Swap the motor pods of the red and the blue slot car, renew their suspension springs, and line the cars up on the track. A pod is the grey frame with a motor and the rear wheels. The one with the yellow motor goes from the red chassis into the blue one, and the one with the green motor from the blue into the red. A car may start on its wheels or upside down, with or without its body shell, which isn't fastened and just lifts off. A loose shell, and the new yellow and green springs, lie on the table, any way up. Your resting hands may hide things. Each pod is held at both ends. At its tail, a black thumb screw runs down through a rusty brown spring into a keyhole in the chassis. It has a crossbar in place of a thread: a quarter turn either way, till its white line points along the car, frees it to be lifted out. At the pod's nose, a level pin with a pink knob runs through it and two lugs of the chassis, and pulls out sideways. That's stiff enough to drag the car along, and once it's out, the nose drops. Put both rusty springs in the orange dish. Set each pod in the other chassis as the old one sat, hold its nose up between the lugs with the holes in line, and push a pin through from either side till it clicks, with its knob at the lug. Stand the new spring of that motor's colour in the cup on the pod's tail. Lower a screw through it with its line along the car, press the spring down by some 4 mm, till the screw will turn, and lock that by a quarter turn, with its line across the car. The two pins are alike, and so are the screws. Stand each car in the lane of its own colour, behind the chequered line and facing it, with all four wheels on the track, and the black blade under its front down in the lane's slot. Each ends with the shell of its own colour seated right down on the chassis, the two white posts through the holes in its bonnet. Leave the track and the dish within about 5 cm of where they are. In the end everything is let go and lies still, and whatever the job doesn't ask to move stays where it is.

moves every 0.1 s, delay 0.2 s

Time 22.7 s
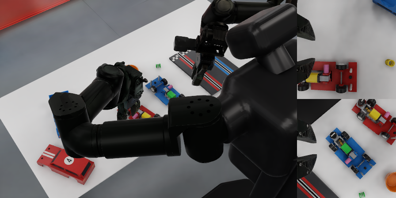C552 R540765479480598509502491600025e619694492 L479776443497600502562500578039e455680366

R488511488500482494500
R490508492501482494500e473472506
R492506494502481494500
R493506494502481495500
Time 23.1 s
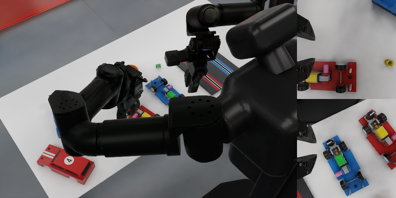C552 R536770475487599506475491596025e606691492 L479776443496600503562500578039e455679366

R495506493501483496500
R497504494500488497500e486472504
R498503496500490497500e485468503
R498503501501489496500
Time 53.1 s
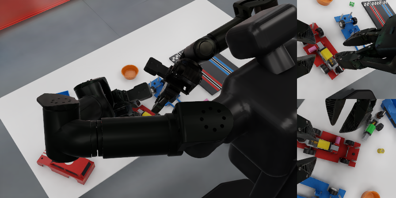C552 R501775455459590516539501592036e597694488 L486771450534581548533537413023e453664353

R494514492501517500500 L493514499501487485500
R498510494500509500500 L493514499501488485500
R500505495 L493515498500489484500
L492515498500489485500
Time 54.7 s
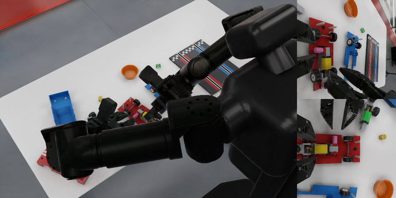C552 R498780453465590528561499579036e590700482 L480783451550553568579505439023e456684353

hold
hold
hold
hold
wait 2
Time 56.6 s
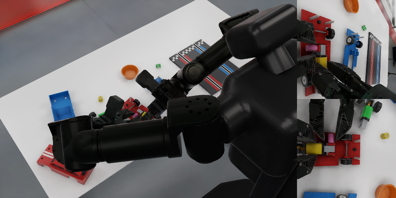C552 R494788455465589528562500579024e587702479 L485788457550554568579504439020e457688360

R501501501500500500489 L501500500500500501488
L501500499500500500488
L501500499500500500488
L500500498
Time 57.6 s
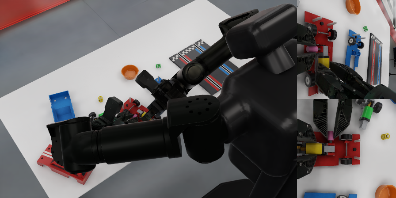C552 R494788455465590527562500579024e587702479 L483788455549555568579504439013e456687358

L495500495
L496501495
L495501494
L493501493
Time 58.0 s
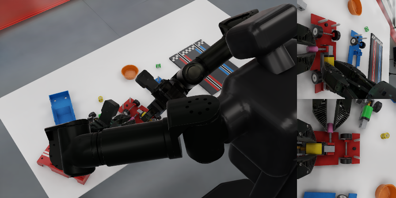C552 R494788455465589528562500579024e587702479 L481788452550554568579504439013e456687356

L493501494
L493502493
L495502495
L497502498
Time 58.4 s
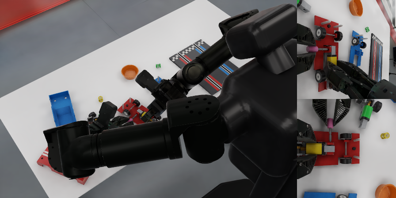C552 R494788455465589528562500579024e587702479 L479788450550554568579504439013e456687355

hold
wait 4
R500498500 L499493500
R500496500 L499485500
R500491500 L499471502
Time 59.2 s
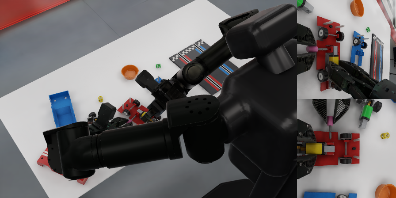C552 R494788455465589528562500579024e587702479 L479788449549555568579504439013e456686353

R499487499 L500464502
R496484498 L500462503
R495474498 L505460508
R497466499 L509458513501501500490
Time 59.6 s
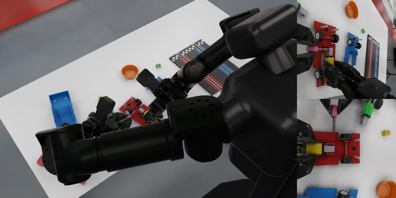C552 R496787456467590528562498578024e588701481 L478778448549555567579504439013e455679348

R504467509500501503490 L517468522501502500490
R513474518500502502490 L520480528501502500490e499500511
R515480519 L521488526e499504514
R514485519499502502490 L521493526501502499490
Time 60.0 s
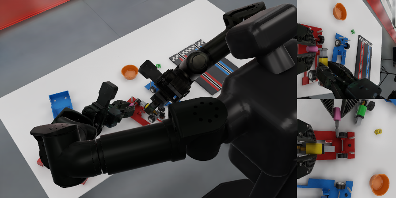C552 R500778459467590529563498577024e591697484 L483765454550556567579504438013e454674345

R518491521499503502490 L524498527501503499490
R521494524500503502490 L524499529
R511493515 L515499518
R511495515500502501490 L514502516500502500490
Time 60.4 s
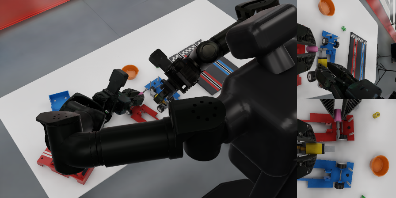C552 R509775469469590530567499575024e601694489 L491763465552554566577504436013e454675353

R515497518500503502490 L517506521500503500490
R519498524500504502490 L521506525500504500490
R515508517499504501490 L515517519500504500490
R510517512500505501490 L511528514500504500490e509525522
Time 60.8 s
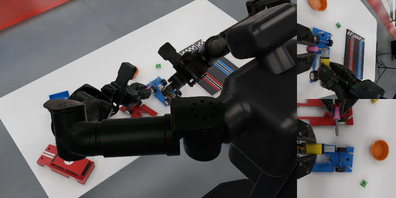C552 R516775477470590531570499571024e610693492 L498765473554555564574504433013e454677363

R506517506500504501490 L507527507500503500490e508523514
R502507501 L504523504500502499490
R496498499 L500522502500503499490
R494495499 L500522500
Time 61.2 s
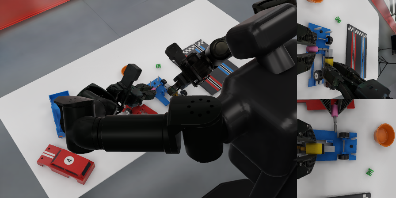C552 R522782482472590533574499567024e615695491 L502774478558554561571504430013e457685371

R494495499 L500518500500501500490
R494495498 L501514500500502500490
R494495498e496494502 L500510501
R495495499e496494503 L500508502
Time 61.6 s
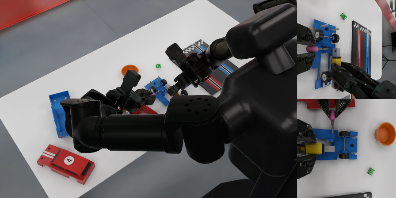C552 R522782483472590533574499567024e615695491 L502782478560554559569503427013e460690375

R498497499 L501505501501501500490
R499500498 L502505501
L501506501
L501506501500501500490
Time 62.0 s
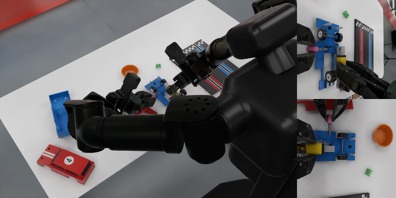C552 R521781483471590533574499567024e615693492 L502786478560554559568504427013e462693377

L501505501
L501502501
hold
hold
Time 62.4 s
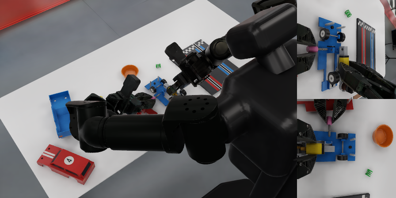C552 R521781482471590533574500567024e615693492 L502788478561554558567504426013e463695378

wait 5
R500500499 L500500500500501500490
R499501497 L500500499
R498504496499501499490 L501500501
R499508496 L504500503
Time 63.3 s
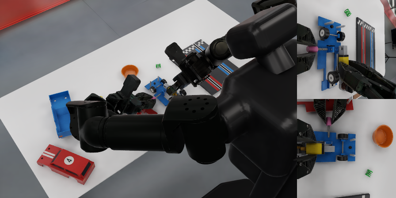C552 R520781482470590533574500567024e614693492 L502788478561554558567504426013e463695378

R500510499 L504500502
R501510501 L502499501
R501509501
R500506501
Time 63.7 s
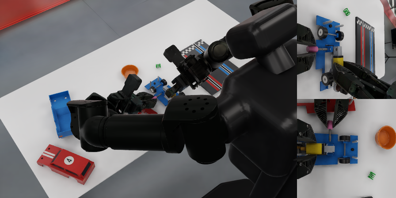C552 R520784481471590532574500567024e613695491 L503788479561554558567504425013e463695378

R500507501
R500508501
R501509501
R501505501
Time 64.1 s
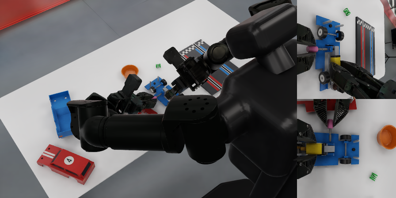C552 R520786481471590532575500567024e612696491 L503788479561554558567504425013e463695378

R501502501
hold
hold
hold
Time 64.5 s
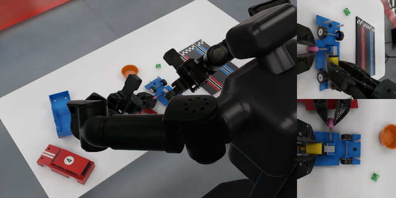C552 R520788481471590532575500567024e612696490 L503788478561554558566504425013e463695378

hold
L501500501
hold
L501499501
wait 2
L501500501
L503500502
L505500504
L506500505
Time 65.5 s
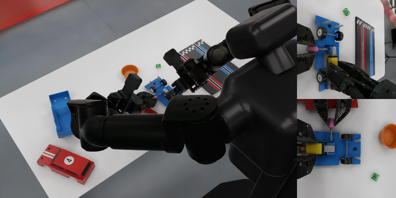C552 R520788481471590532575500567024e612697490 L504788479561554558567504425013e463695379

L506500505
L505500504
L504500503
L503500502
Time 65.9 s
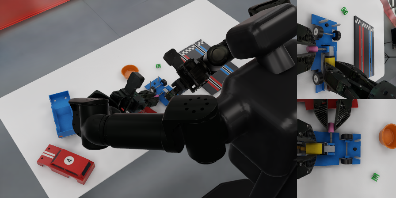C552 R520788481472590532575500567024e612697490 L506788481561554558567504425013e464695380

L502500501
hold
hold
hold
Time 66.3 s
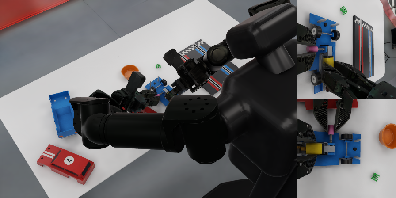C552 R520788481472590532575500567024e612697490 L507788481561554558567504425013e464695381

L502500501
L503500502
L505500504
L506500506
L505500504
L505500504
L506500505
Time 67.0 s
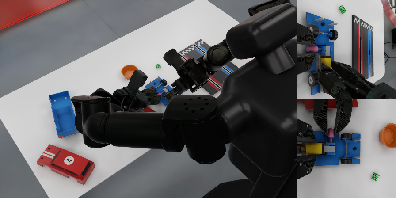C552 R520788481472590533575499566024e612697490 L508788483561554558567504425013e465695382

L507500505
L504500503
L502500501
L502500501
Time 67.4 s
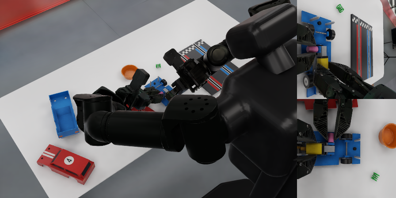C552 R520788481472590533575500566024e612697490 L510788485561554558566504425013e465696383

L502500501
L502500501
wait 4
L501500500500501500514
L501499500500501500510
L496496496500500500507
L490493491
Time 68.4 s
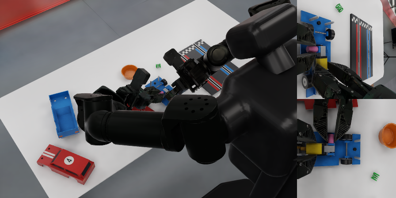C552 R520788481472590533575500566024e612697490 L511788485561554557566504425017e465695383

L481484487499500502500
L479477485497501503500
L482479489498501503500
R500500500500500500514 L481480491497500505518
